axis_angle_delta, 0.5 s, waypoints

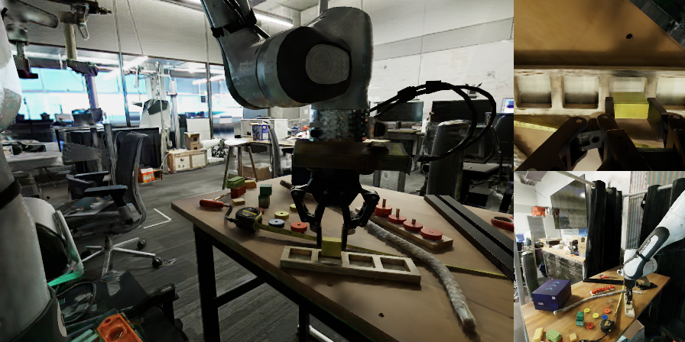R 429 -58 46, 0 0 -100, -59 81 0, 31. Camera 62 -300 259, 63 75 -21, 76 -65 -2

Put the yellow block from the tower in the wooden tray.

position: -0.4 0.0 -0.7; rotation: -0.12 0.53 -0.84 0.3; gripper: 0.0
